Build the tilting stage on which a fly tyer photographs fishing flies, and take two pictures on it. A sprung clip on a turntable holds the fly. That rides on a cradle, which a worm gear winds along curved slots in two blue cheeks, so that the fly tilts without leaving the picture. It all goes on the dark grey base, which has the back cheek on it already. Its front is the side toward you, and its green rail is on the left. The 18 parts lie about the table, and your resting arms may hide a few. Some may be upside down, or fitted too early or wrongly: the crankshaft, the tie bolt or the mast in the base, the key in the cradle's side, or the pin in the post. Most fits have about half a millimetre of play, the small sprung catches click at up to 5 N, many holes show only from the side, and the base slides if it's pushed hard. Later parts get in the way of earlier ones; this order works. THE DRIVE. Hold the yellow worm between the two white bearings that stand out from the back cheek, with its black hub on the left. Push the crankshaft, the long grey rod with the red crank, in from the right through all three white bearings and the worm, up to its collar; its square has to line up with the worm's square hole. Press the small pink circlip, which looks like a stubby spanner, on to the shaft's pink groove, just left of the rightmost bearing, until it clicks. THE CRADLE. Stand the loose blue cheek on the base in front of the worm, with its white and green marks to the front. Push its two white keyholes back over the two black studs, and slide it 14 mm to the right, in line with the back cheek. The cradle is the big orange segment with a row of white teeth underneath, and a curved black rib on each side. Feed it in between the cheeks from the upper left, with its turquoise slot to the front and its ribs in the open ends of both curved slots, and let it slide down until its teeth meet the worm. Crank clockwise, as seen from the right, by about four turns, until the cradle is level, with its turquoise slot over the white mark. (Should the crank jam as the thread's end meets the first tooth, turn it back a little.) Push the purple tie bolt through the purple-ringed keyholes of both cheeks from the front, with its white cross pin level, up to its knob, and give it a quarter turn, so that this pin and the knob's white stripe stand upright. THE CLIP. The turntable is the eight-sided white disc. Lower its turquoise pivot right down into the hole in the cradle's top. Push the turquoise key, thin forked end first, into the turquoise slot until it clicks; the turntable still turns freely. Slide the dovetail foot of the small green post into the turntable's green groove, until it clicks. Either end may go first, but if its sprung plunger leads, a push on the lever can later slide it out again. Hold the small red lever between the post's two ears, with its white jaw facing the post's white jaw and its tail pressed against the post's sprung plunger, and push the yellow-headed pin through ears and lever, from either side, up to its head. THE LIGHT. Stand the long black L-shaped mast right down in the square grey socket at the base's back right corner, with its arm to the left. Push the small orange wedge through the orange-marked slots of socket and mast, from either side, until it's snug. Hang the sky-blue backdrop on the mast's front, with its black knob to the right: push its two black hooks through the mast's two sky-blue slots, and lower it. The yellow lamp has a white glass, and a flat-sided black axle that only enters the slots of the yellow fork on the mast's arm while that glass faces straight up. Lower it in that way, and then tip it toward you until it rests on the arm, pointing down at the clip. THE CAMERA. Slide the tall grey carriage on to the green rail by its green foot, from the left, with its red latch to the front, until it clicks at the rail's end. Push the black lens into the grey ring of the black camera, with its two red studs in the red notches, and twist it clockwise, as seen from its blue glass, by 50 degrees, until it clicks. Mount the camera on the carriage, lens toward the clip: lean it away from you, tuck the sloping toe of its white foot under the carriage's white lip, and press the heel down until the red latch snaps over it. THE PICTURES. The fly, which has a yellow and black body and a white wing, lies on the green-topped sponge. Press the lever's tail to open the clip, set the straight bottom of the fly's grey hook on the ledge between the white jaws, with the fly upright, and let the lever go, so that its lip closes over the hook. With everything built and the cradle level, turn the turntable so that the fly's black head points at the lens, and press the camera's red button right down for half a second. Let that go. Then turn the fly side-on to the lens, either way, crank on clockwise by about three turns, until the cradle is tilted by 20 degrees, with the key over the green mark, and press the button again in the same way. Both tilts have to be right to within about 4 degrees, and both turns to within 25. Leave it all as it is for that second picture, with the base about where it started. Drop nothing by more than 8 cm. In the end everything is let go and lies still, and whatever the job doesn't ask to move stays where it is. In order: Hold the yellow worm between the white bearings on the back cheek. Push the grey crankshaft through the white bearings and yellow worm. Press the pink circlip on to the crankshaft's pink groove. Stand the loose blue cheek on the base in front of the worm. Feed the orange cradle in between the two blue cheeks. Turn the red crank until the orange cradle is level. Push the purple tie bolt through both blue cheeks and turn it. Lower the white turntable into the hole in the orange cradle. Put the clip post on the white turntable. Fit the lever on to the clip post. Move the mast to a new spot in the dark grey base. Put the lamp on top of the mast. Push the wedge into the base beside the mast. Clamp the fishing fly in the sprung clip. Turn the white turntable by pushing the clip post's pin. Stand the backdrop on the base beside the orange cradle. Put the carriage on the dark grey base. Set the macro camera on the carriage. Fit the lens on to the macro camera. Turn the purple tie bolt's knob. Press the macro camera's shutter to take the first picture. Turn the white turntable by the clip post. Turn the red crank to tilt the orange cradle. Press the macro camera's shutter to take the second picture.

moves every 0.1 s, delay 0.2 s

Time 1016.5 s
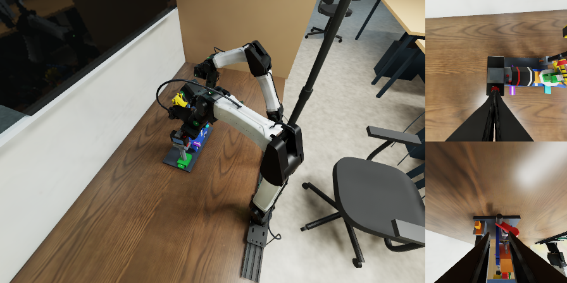C551 R491676448484585451593497464029 L474636368451586516535503593000

L501508500
L501508500
L500509500
L500508500
L500508500
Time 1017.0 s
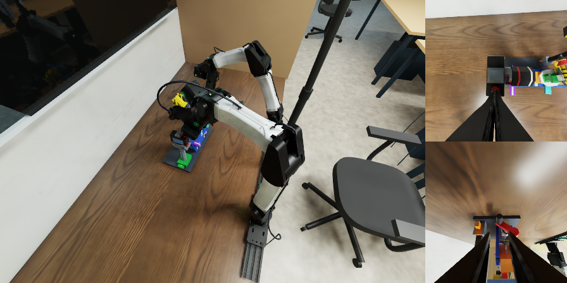C551 R491676448484585451593497464029 L474637368450585517535502593000

L500507500
L500507500
L500507500
L500507500
L500507500
L500506500
L500506500
L500506500
L500505500
L500505500
L500505500
L500505500
L500505500
L500505500
L500505500
L500505500
L500505500
L500505500
L500505500
R509499494499503501500 L500499500
R517496488499505501500 L500494500
R529491480498508501500 L500489500
R531481477498510504500 L499484501500500499500
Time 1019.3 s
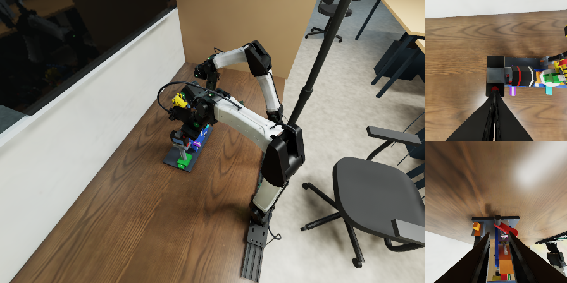C551 R494678446485585450593494463029 L474637368451585516536503593000

R521481483498509504500 L499483501
R515486484497507503500 L503480503504503504500
R512492483497506503500 L508476503506505508500
R519492473496508502500 L514473502508508511500
R522489466496509503500 L520468501510510513500
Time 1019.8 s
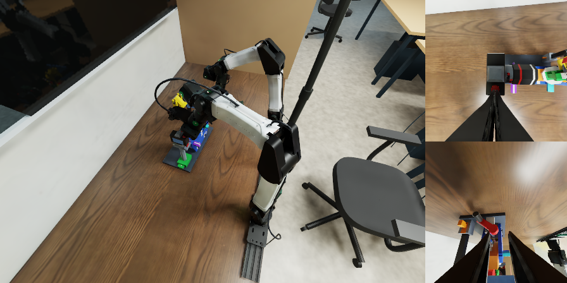C551 R504675440480585451589496456029 L474637367453587514537504593000

R517488471496508503500 L519470501508509511500
R516490467495507503500 L520470503509509513500
R516493467495507502500 L519471504511509514500
R518494466495506501500 L520472502510509514500
R514493471496506502500 L521471501510510515500
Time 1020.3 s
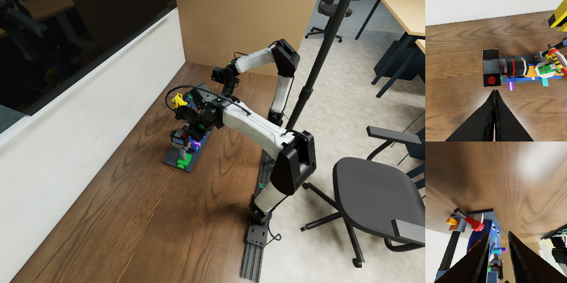C551 R512673431472583452585497447029 L480636368447581526545501589000

R512495475496505502500 L522472501510511515500
R510496478496504501500 L521473500510510514500
R506496484497503501500 L518472501509508514500
R503497488497501501500 L516473502509507512500
R501497491 L515474501508507511500
